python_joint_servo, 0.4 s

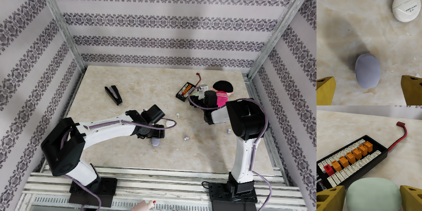R joints 12 121 54 43 -1 0, 513 -189 49, 88 21 -42, 23 -97 0, 58. L joints -45 91 57 -36 -3 -48, 235 55 80, 28 -21 -94, -3 -98 21, 70. Camera -122 17 837, 57 2 -82, 5 -100 1
right.servo_j([0.214, 2.119, 0.938, 0.750, -0.017, 0.001])
right.gripper.move(0.058)
left.servo_j([-0.793, 1.582, 0.998, -0.633, -0.053, -0.830])
left.gripper.move(0.070)

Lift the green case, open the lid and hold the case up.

right.servo_j([0.232, 1.898, 0.884, 0.531, -0.350, -0.184])
right.gripper.move(0.054)
left.servo_j([-0.592, 1.428, 0.727, -0.062, 0.358, -0.586])
